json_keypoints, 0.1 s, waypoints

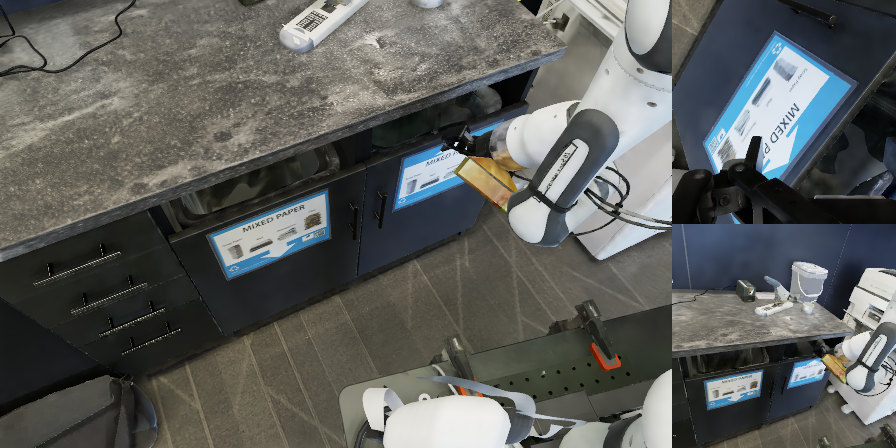R 596 -25 -102, 53 18 -83, 51 71 48, 88. Camera 25 351 685, 51 -10 -85, -19 -98 0
{"arm": {"points": [532.5, -46.8, -2.6, 568.1, -63.7, -128.2, 623.4, 13.5, -76.3]}}

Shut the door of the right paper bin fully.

{"done": true}
